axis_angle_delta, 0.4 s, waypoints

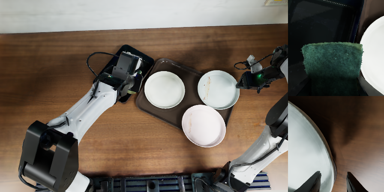R 383 -415 51, 10 24 -97, 5 -97 -23, 30. L 407 64 113, 51 -16 -84, -31 -95 0, 42. Camera 70 26 790, 36 -1 -93, -4 -100 0

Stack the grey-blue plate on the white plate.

right position: -0.3 0.4 -1.3; rotation: 0.42 0.90 0.03 2.0; gripper: 3.2
left position: 0.0 0.0 0.0; rotation: 0.44 0.87 -0.22 0.1; gripper: 0.0
